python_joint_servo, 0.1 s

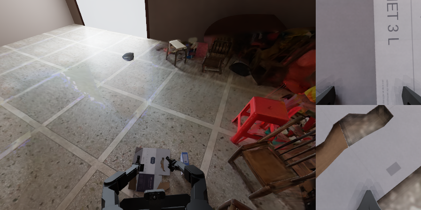R joints -42 17 88 -31 -56 17 11, 494 -144 22, 36 37 -86, 71 -71 -1, 0. L joints 40 -17 -84 46 76 21 -24, 494 165 32, 40 -7 -91, -17 -99 0, 69. Camera -48 -16 1464, 70 -3 -71, -5 -100 -1
right.servo_j([-0.732, 0.290, 1.542, -0.541, -0.981, 0.294, 0.199])
right.gripper.move(0.000)
left.servo_j([0.698, -0.293, -1.466, 0.801, 1.327, 0.371, -0.423])
left.gripper.move(0.069)

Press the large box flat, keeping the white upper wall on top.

right.servo_j([-0.715, 0.283, 1.550, -0.533, -0.978, 0.294, 0.198])
left.servo_j([0.677, -0.271, -1.465, 0.740, 1.326, 0.357, -0.402])
left.gripper.move(0.070)
